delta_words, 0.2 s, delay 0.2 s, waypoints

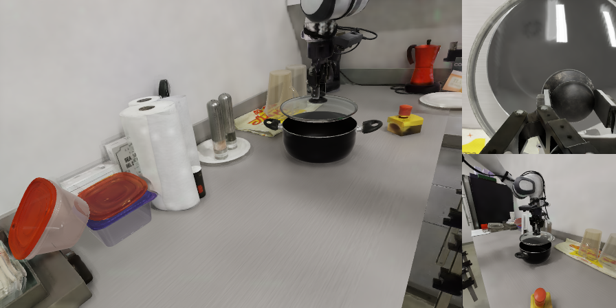R 258 237 847, 1 100 -1, -63 0 -78, 45. Camera 441, -6 44 89, 99 12 0

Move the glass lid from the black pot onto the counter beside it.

R up 3 near 1 tipleft 1 close 41
